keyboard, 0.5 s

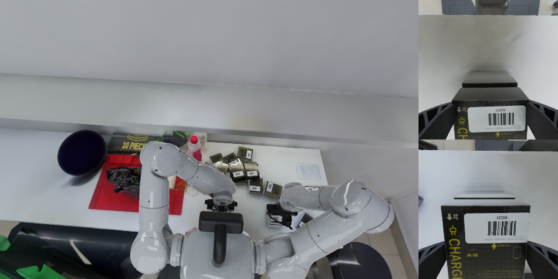R 352 1121 308, 0 100 0, -100 0 6, 74. L 66 1120 325, 0 100 0, -100 0 6, 74. Camera 1226, 1 84 55, 100 -1 0

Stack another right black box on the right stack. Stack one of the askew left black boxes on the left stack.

R> f6 z16 L> f6 z16
